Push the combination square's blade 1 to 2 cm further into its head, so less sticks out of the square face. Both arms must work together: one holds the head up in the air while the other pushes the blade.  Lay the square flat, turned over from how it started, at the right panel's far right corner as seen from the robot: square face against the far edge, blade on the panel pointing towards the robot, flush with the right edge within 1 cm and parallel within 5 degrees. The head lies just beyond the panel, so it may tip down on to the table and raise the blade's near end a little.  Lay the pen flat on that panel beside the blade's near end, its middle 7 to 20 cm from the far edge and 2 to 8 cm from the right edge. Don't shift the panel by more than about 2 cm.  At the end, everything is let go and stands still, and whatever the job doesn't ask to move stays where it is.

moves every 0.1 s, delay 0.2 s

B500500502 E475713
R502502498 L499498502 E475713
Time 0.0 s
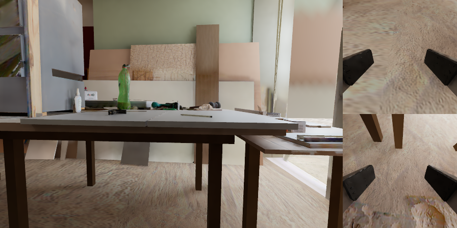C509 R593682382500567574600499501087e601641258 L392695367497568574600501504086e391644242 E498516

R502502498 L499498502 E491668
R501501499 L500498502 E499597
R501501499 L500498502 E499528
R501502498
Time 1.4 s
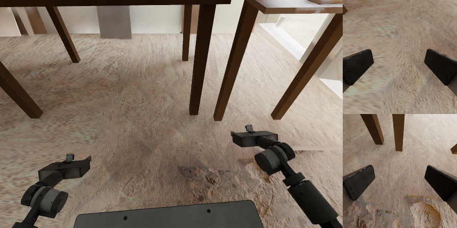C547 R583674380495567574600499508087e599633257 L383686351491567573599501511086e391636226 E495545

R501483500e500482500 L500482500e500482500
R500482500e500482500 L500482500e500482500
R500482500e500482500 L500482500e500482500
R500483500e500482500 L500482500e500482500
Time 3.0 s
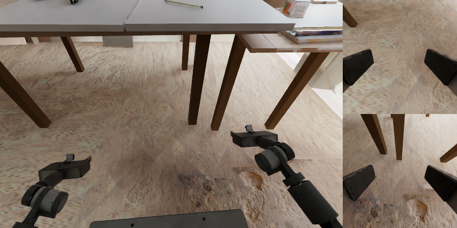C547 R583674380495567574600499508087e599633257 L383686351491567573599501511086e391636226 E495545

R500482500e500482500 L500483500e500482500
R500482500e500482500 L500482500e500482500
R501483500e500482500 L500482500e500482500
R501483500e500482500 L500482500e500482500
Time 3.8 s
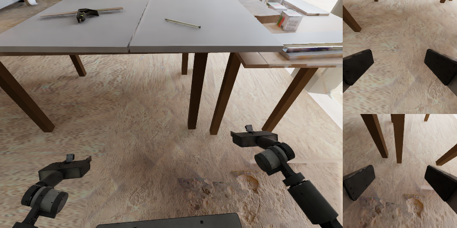C547 R583674380495567574600499508087e599633257 L383686351491567573599501511086e391636226 E495545

R500482500e500482500 L500483500e500482500
R500483500e500482500 L500482500e500482500
R500483500e500482500 L500482500e500482500
R500482500e500482500 L500482500e500482500
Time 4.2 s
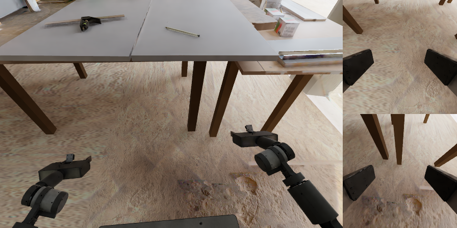C547 R583674380495567574600499508087e599633257 L383686351491567573599501511086e391636226 E495545

R500482500e500482500 L500482500e500482500
R500482500e500482500 L499482500e500482500
R500482500e500482500 L500482500e500482500
R500482500e500482500 L500482500e500482500
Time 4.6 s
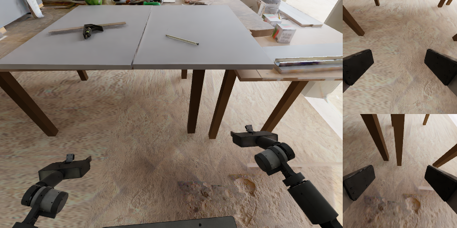C547 R583674380495567574600499508087e599633257 L383686351491567573599501511086e391636226 E495545

R500482500e500483500 L500482500e500482500
R500482500e500483500 L500482501e500483500
R500482500e500482500 L500483500e500482500
R500483500e500482500 L500483500e500482500
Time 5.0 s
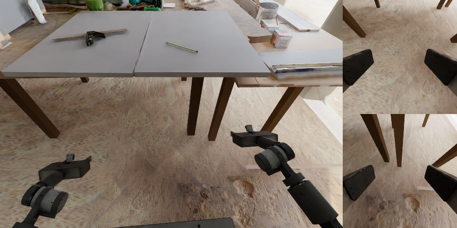C547 R583674380495567574600499508087e599633257 L383686351491567573599501511086e391636226 E495545

R500482500e500482500 L500482500e500482500
R500482500e500482500 L500482500e500482500
R500482500e500482500 L500482500e500482500
R500482500e500482500 L500482500e500482500
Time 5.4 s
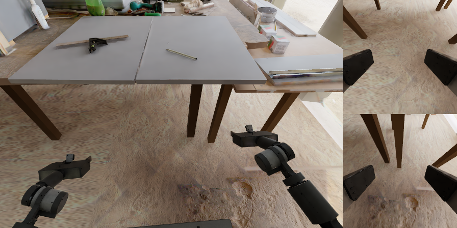C547 R583674380495567574600499508087e599633257 L383686351491567573599501511086e391636226 E495545

R500482500e500483500 L500482500e500483500
R500482500e500483500 L500482500e500483500
R500483500e500482500 L500483500e500482500
R500483500e501482499 L500483500e500482500
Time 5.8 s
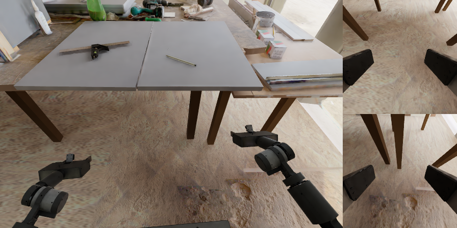C547 R583674380495567574600499507087e599633257 L383686351491567573599501511086e391636226 E495545

R500482500e500482500 L500482500e500482500
R501482500e500482500 L500482500e500482500
R500482499e500482500 L500482500e500482500
R500482500e500482500 L500482500e500482500
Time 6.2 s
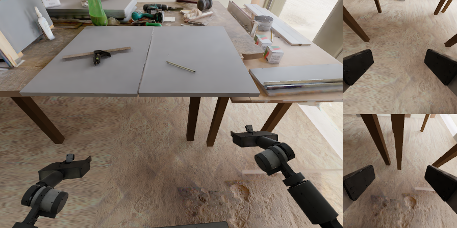C547 R583674380495567574600499508087e599633257 L383686351491567573599501511086e391636226 E495545

R500482500e500482500 L500482500e500482500
R500482500e500482500 L500482500e500482500
R500489500e500489500 L500488500e500489500
R500495500e500496500 L500495500e500496500
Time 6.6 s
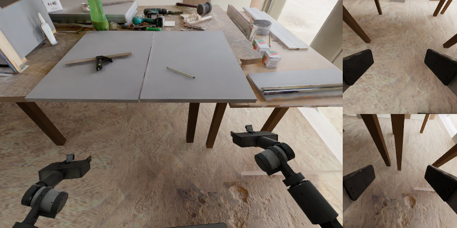C547 R583674380495567574600499507087e599634257 L383686351491567573599501511086e391637226 E495545

Re500499500 Le500499500
Re500499500 Le500499500
Re500499500 Le500499500
Re500499500 Le500499500
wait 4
R499497497499500500500 L502497498499503502500
R498494494497500500500 L504494497498507504500
R497489488495500500500e516495506 L508488494495513508500
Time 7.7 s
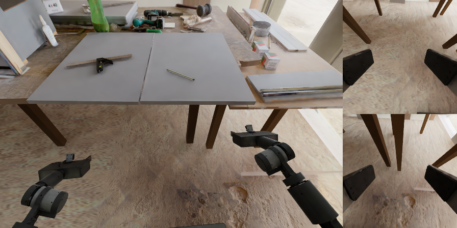C547 R584673379495568574600499507087e600632257 L383686350492568573600502509086e389635226 E495545

R496485484493500499500e521493509 L510484491493517511500
R496480479491500498494 L511479489492522513500
R495476475489500499494 L514477487491525515500
R492473472488500500495e511490522 L514476487491526516495
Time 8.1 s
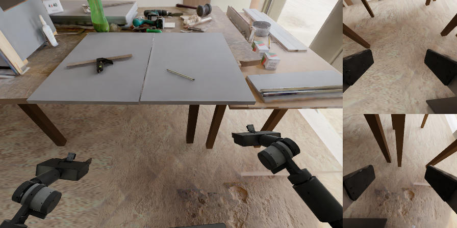C547 R582666371497577564600499507083e605630262 L389678346500575566595520477086e375632231 E495545

R491471469488500499500e512487527 L515475487491526516495
R494470469487500498495 L514475487491526517500
R492470470487500499500 L514476488491526517500
R491467470487500499495 L513473488490526516500
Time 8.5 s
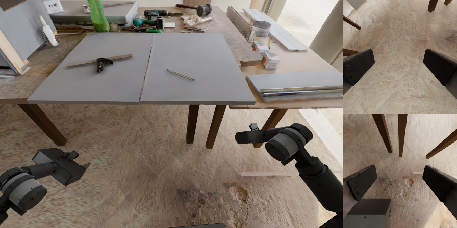C547 R578657357498588548600499507077e606626270 L395671340504584554571536439082e361624241 E495545

R490466471486500499500e494465521 L513472488490526516500
R487464476488500502494e493472525 L513472490491526516494
R485462480490499505495 L514472490491526516494
R482462486495498510494 L514472492492527514500
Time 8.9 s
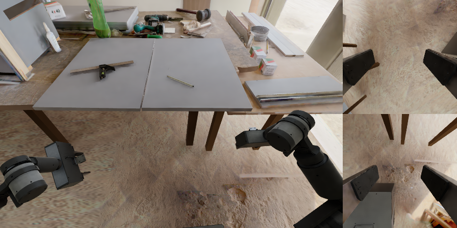C547 R574653346497595531600501507070e602624278 L400669335502591542536538415079e357618254 E495545

R480461492499498514495 L514472494493527512500
R479460495499498515493 L514471495494529509495
R479460498499498515494 L514470496494531506495e498473526
R478460499499498514494 L513469498494531505495e506482522
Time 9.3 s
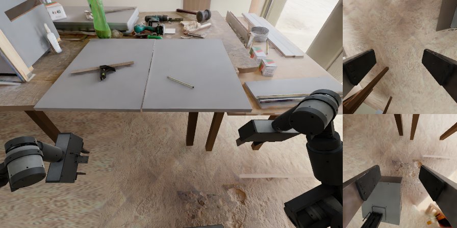C547 R565636342479594526598519510062e597618287 L406657332500595530489530405074e356607270 E495545

R478460499499498514495 L515469499494531505500
R479461502499497515493e498483517 L516469499494531504500
R479460505499497516494e504483517 L514469500494530504500
R480462511500498518495 L514469499495530505495e517479524
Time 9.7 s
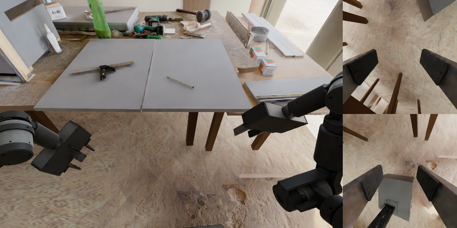C547 R556619342457587524590541513054e592612294 L413644331506598520443520420070e358596281 E495545

R481464518501498519500 L515469499495531505495e521480524
R485469523501498517500 L515470499494531505495
R488474526501498516500e509490508 L514469499494530505500
R490479523500499514500e511493505 L513472500495526504500
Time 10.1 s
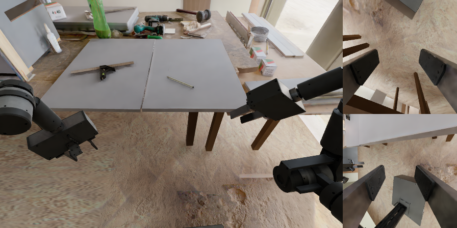C547 R547603351433571523574565516050e593607300 L420630330504600507409507460064e366585292 E495545

R493483519500499511500 L511476500495523503500e526488515
R495489514500499507500 L508483500497516502500e523498510
R497493509500499505500 L507489499498510502500
R499496504500500503500 L502495500499505501500
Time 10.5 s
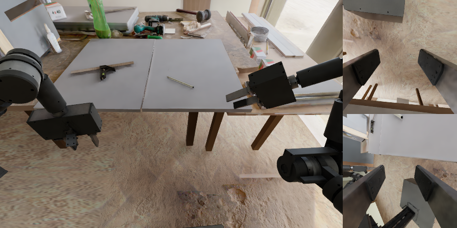C547 R545597357424561522564575517050e595604302 L424622329501600500401501488063e373579297 E495545

hold
hold
hold
hold
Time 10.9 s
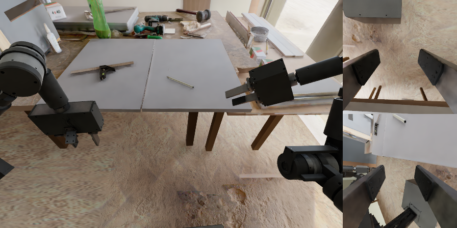C547 R544596358422559521562576518050e595603302 L424620330500600500400500491063e376577298 E495545

R500492500e500493500 L500493499e500493500
R500485500e500486500 L500485500e500486500
R500483500e500482498 L500483500e501483499
R500482500e500480498 L500482500e500481499
R500483500e499481496 L500483501e501482498
R500481500e499479496 L500482500e501481498
